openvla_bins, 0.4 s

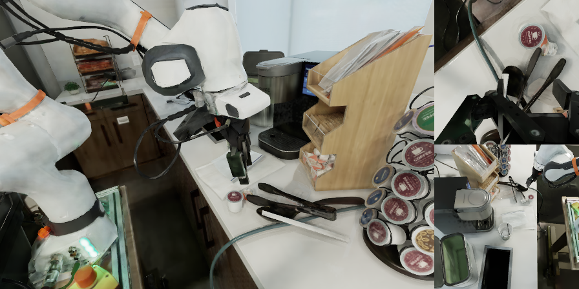R 70 66 507, 26 84 47, 22 -53 82, 66. Camera 762, -10 -87 -49

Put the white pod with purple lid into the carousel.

115 137 145 129 133 136 193
